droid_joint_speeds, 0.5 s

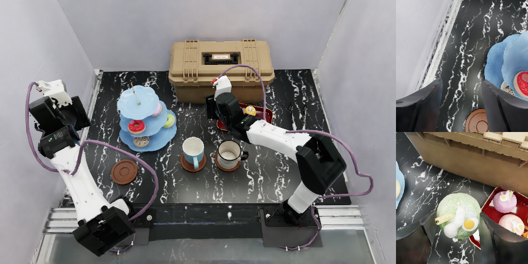R joints 42 95 63 8 21 10, 398 -30 174, 88 29 -37, 31 -95 0, 50. L joints 34 60 67 -38 14 8, 277 443 286, 84 27 -48, 31 -95 1, 49. Camera -184 20 947, 51 2 -86, -1 -100 -3

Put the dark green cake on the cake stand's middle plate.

[0.15, 0.13, 0.10, 0.18, -0.17, -0.11, 0.53, 0.00, 0.00, 0.00, 0.00, 0.00, 0.00, 0.45]
